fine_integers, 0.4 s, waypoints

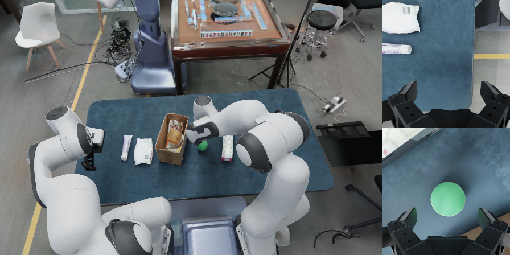R 458 -22 101, 0 -1 -100, -75 66 0, 83. L 260 452 302, -2 -2 -100, -100 -2 2, 85. Camera -189 39 1192, 55 0 -83, -4 -100 -2
45799,-2220,10073,12897,-28624,77,8259,26026,45176,30237,22239,-21819,63,8490

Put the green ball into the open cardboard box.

45548,-2227,2970,12894,-28623,65,8267,26025,45177,30238,22234,-21823,53,8490
